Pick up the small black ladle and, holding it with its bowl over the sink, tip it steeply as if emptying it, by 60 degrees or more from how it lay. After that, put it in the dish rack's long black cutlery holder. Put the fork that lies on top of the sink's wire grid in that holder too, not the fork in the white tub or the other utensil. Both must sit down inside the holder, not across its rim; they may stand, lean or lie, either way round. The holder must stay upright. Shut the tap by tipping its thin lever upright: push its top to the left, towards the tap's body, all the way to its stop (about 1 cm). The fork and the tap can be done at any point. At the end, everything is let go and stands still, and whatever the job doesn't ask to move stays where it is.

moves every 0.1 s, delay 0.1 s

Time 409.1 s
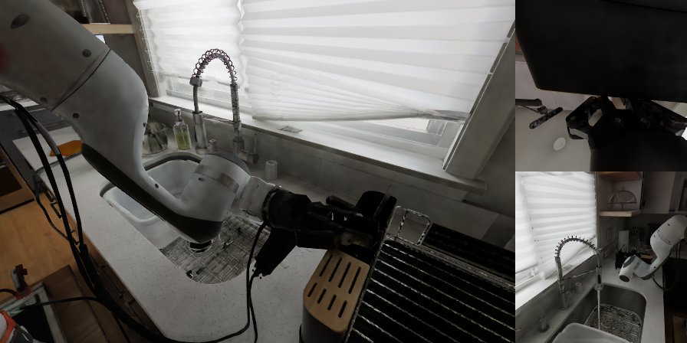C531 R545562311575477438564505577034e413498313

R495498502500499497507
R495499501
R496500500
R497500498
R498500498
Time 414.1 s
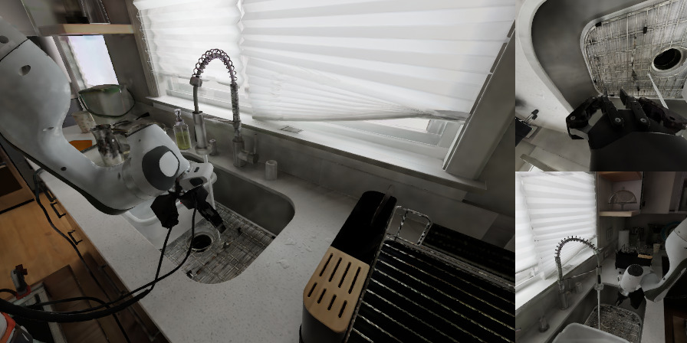C531 R471625375541591503440524577030e392489309

R500530527501491510500
R498532528501491511500
R496537530501490513500
R500529526502492509500
R503531525502492509500
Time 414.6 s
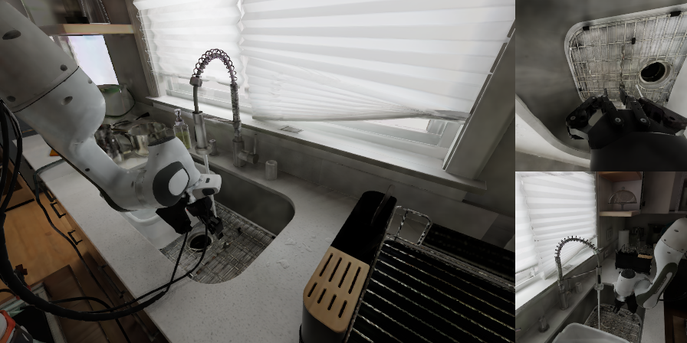C531 R466638381526596504430516569030e401493317

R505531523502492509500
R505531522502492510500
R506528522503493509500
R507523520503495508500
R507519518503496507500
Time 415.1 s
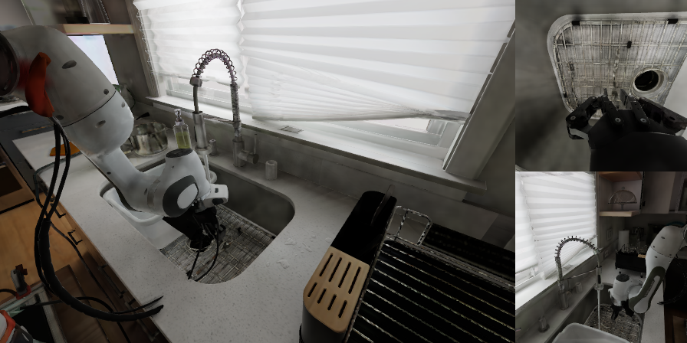C531 R464649384515599505422509562030e410499323

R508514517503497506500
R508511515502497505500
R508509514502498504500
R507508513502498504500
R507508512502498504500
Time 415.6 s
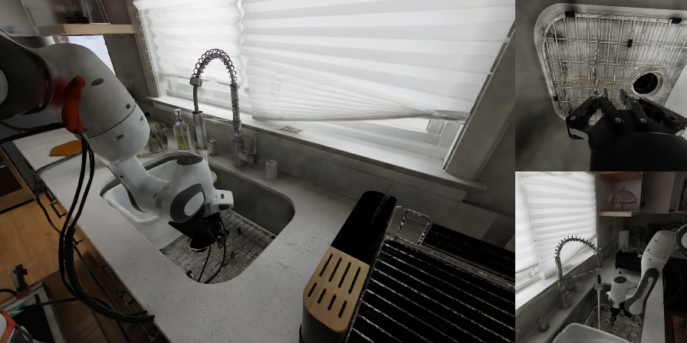C531 R464655386509599506419504559030e416504324

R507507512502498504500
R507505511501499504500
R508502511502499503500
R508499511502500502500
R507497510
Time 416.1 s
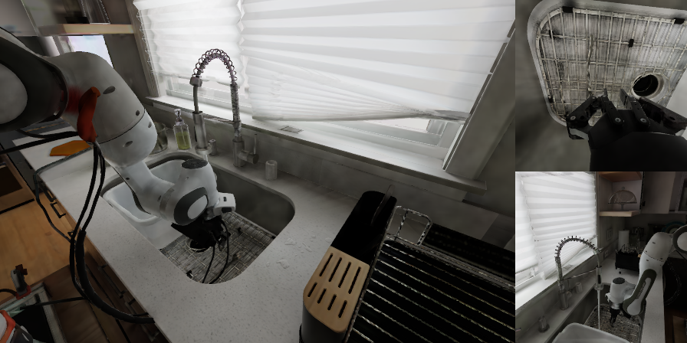C531 R464658387506600505418502557030e418506325

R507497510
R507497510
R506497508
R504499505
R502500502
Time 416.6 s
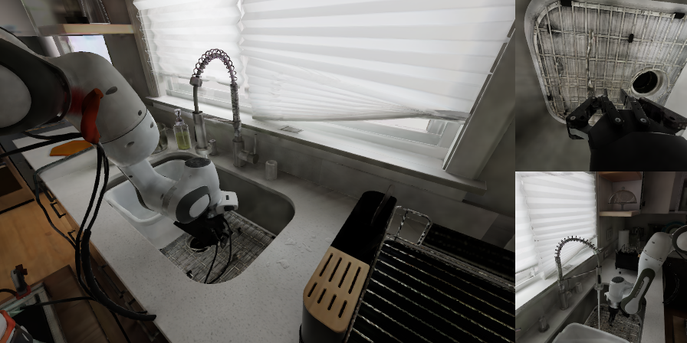C531 R465658389506600507418501557030e419506325

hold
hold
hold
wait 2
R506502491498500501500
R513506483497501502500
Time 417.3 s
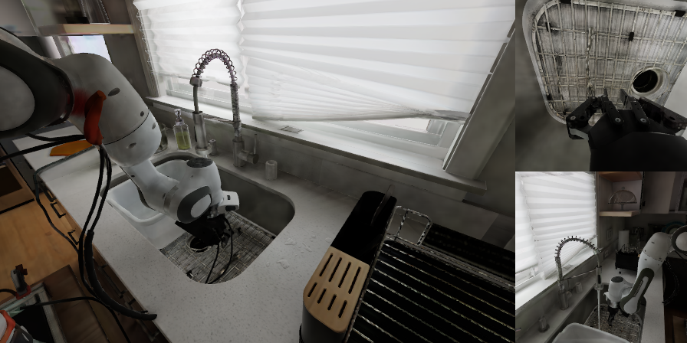C531 R465658389505600507418500557030e420507324

R520508476496501503500
R524510473496501503500
R524513474496501503500
R523514476496501503500
R516520484497501502500
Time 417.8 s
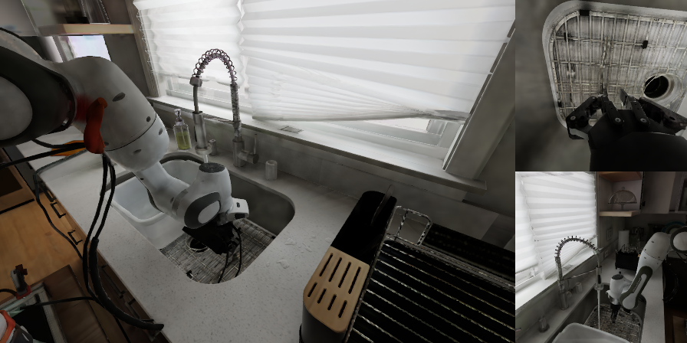C531 R472660380501600502419500558030e424508322

R511524490
R506526496
R504527499
R505522501
R506518502
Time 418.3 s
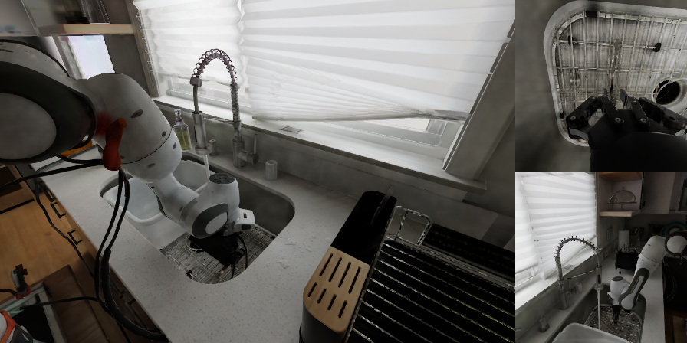C531 R474668376497600500420498560030e428513322

R506513502500498497500
R507510502500498497500
R506508501500498497491
R506509500500499497491
R505509500500499497472
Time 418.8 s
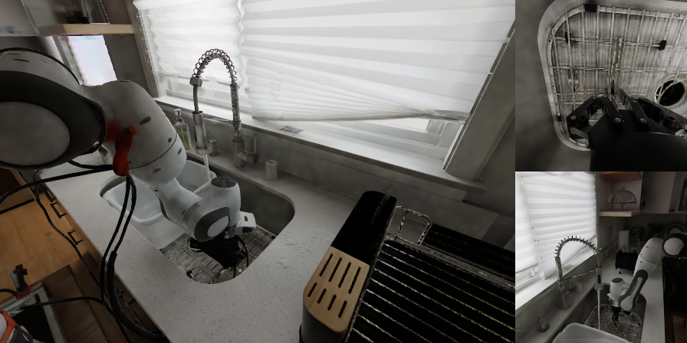C531 R475670377497600500420498560024e430515324

R502509501500498497479
R501500499500500496482
R498491497501502495490
R497474494501505492490
R496458489501509489490
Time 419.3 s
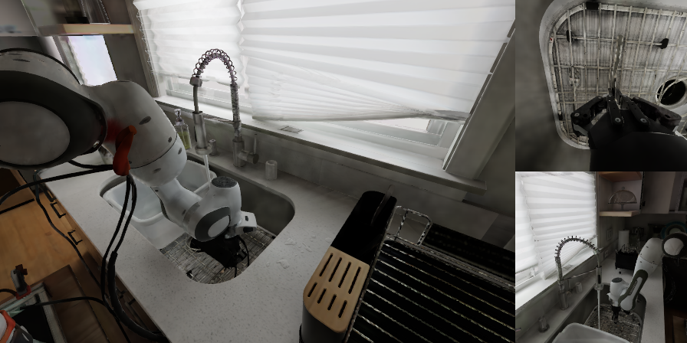C531 R475670377498600500420498560009e429514324

R497437485501513486490
R498422482501516483490
R496436484501513486490
R493455487501509490490
R491476490501505494490
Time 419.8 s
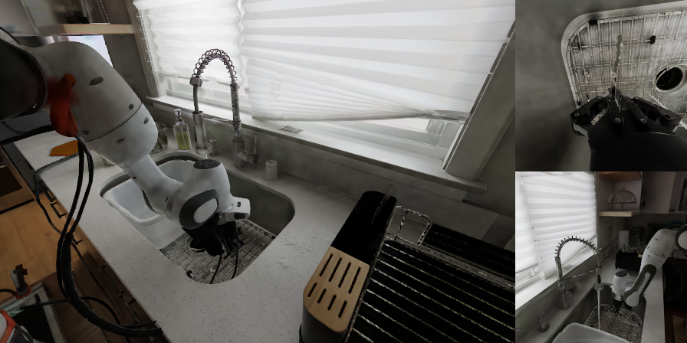C531 R477652375511599501429507570009e417503322

R494490491500503496490
R496496493500502497490
R498497495500501497490
R498496498
R498495499
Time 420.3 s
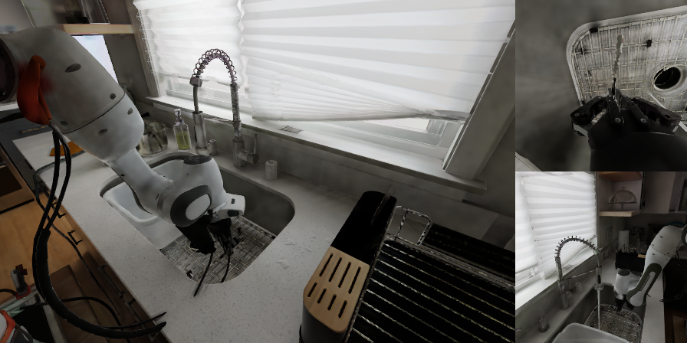C531 R476649372514599500431510572009e412500320

R499495500
R500497500
hold
hold
hold
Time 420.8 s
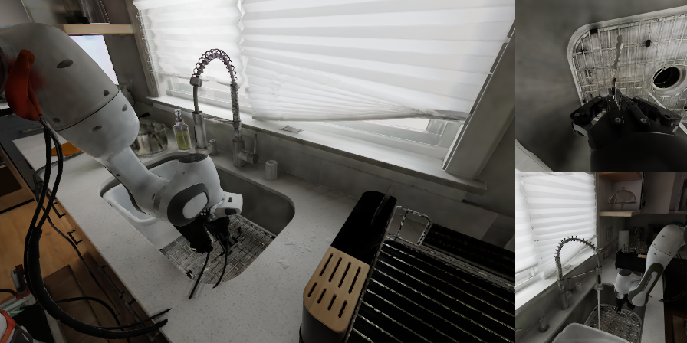C531 R475648372516599501432510572009e411499320

hold
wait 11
R502500501
R502500501
R504486498501504497490
R507472496502507494490
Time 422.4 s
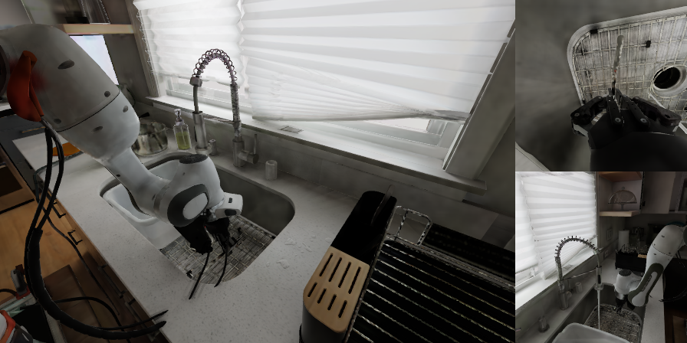C531 R475648372516599501432510572009e410498319

R510450490503512488490
R511431486503516484490
R509419481504519482490
R506415477504520481490
R506415473503521481490
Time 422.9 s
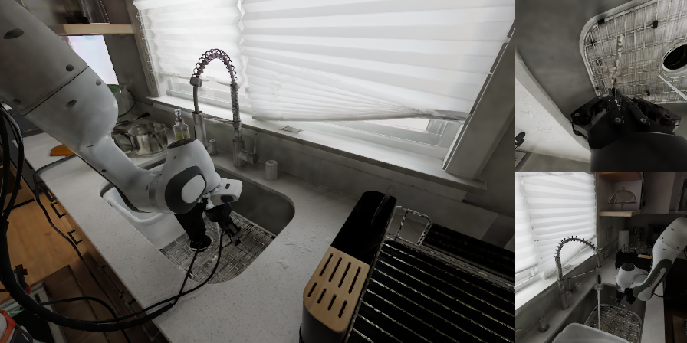C531 R483632370532595501445518582009e402493314

R507417471502521481490
R509420470502521481490
R512422471502521480490
R515425471502520480490
R517427471501520480490
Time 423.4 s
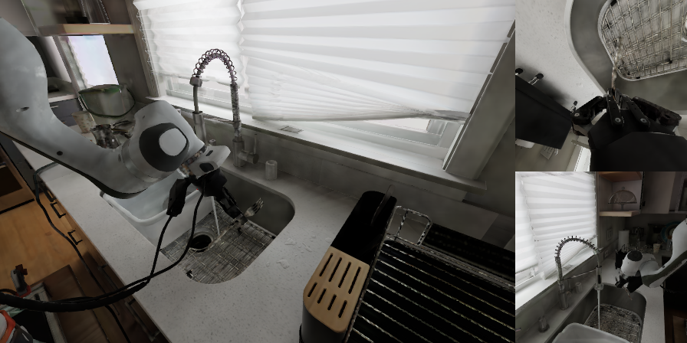C531 R491602362554584493472526593009e385486301

R521428471501519479490
R525428472500519478490
R529430472500519478490
R531432472500519478490
R534434473500518477490
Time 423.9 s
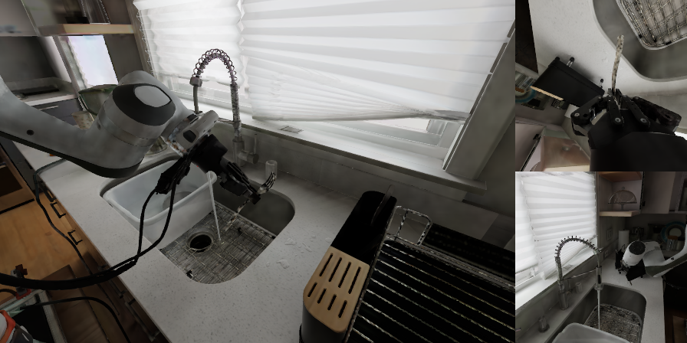C531 R502576352571567479502528596009e376485294

R536436473500517477490
R538439472499517477490
R540442472499517477490
R543447473499516477490
R546451474500516478490
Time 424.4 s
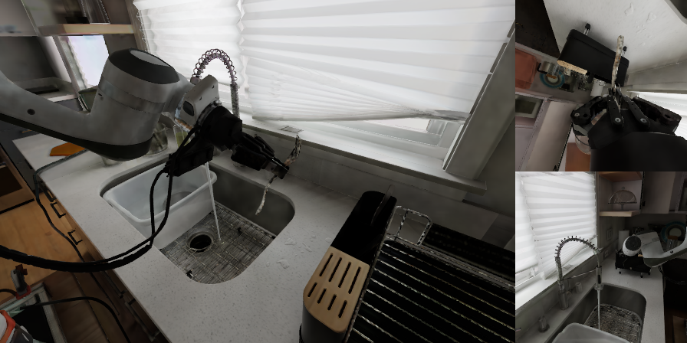C531 R516552341582543462530524592009e375485295

R549458473500515478490
R552462472500515477490
R549472475500513480490
R543482479500511483490
R536489484500509487490
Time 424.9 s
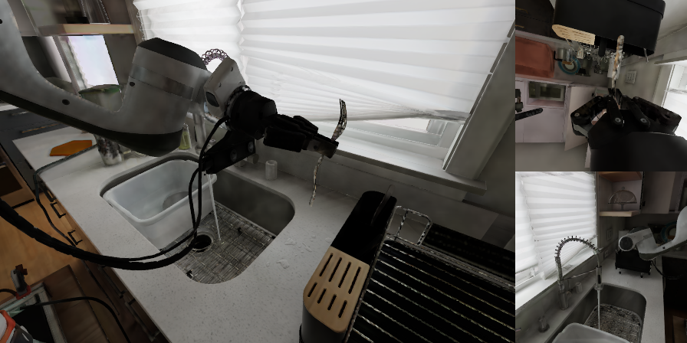C531 R533536329583519447551513585009e384486300

R530493487500507489490
R522495491500505492490
R518498492500504494490
R514499493500504495490
R512500493500503496490
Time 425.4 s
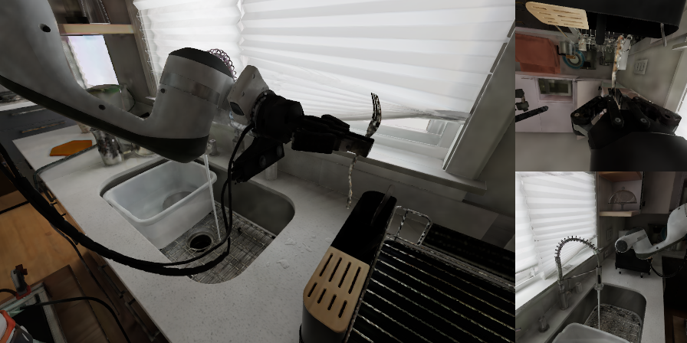C531 R542533324580509441559506581009e392488304

R511501493500503496490
R510502493500503496490
R510502494500503497490
R510503494500502497490
R509502495500502498490
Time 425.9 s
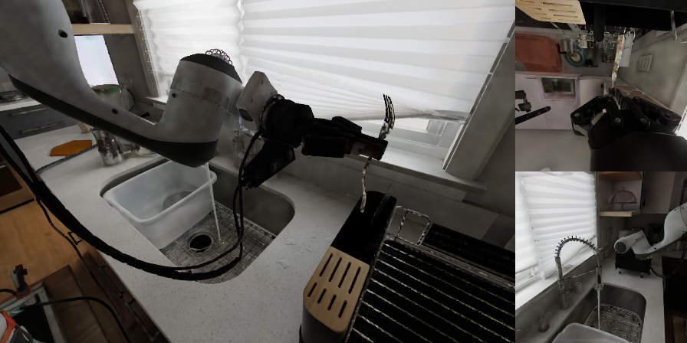C531 R545533321579505439561503579009e395489305

R506502497
R504501498
R502501500
hold
hold
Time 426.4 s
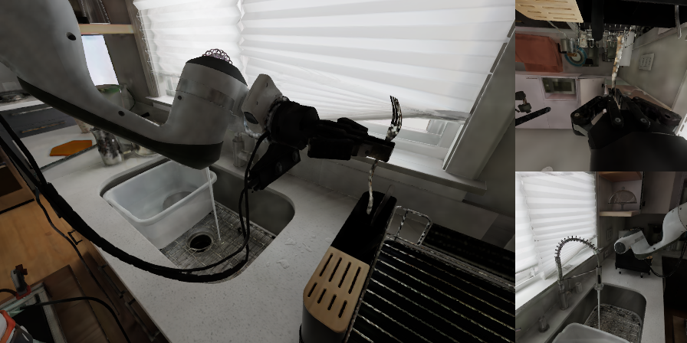C531 R547533320579504438562502579009e397489306

hold
hold
hold
hold
hold
hold
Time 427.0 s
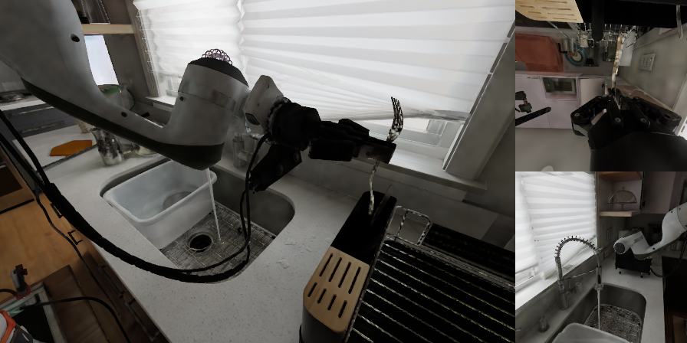C531 R547534320578504438562502578009e398490307

hold
R499510500
R499521500
R499535500
R498545500
R497542500
R497543500
R496543500
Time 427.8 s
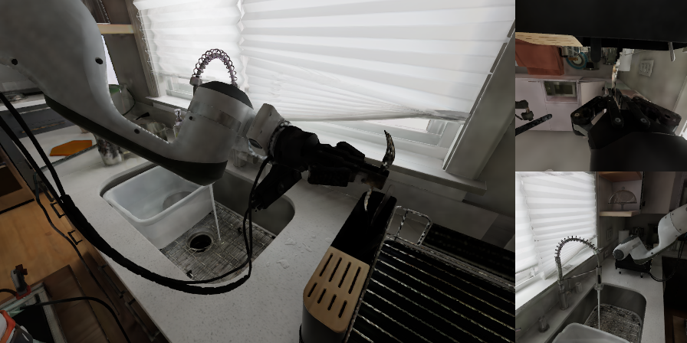C531 R548546320578505437563502578009e402492309

R496537500
R495536500
R495534501
R495528501
R495522501
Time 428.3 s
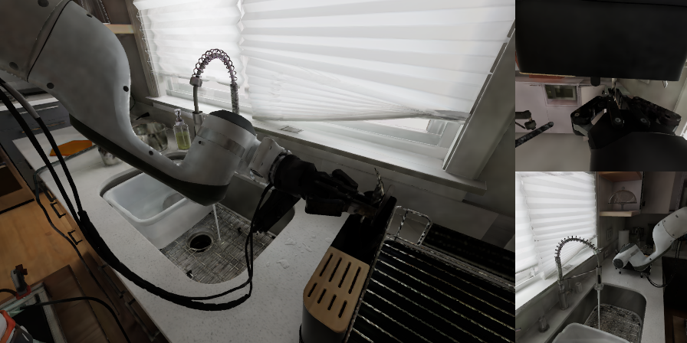C531 R548560320578505437563502578009e407494312

R495513501
R495507500
R495503500499499499530
R495501500499499499531
R495500500499499500530
